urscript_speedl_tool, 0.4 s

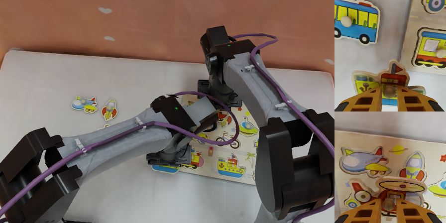R 122 738 305, 0 100 1, 100 0 -5, 11. L -2 745 171, -5 100 -4, 100 5 -5, 11. Camera 813, 0 93 37, 100 0 0

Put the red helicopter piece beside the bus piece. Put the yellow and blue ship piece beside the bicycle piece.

speedl(in_tool([-0.005, -0.148, 0.003, 0.01, 0.00, -0.01]), a=5) # right
rq_move(255) # right
speedl(in_tool([-0.003, -0.145, 0.000, -0.01, 0.00, -0.01]), a=5) # left
rq_move(255) # left
